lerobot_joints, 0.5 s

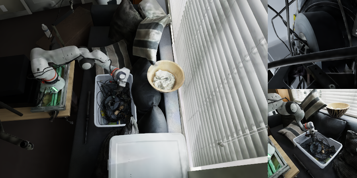R joints 17 87 -10 -67 -27 112 81, 503 -58 63, -40 -67 -62, 56 36 -75, 63. Camera 660 -790 1707, 2 45 -89, 100 -6 0
{"j1.pos": 17.1, "j2.pos": 87.1, "j3.pos": -10.0, "j4.pos": -67.1, "j5.pos": -27.1, "j6.pos": 112.0, "j7.pos": 81.3, "grip.pos": 72}

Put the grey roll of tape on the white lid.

{"j1.pos": 19.8, "j2.pos": 79.6, "j3.pos": -10.9, "j4.pos": -74.5, "j5.pos": -27.3, "j6.pos": 103.0, "j7.pos": 81.4, "grip.pos": 16}
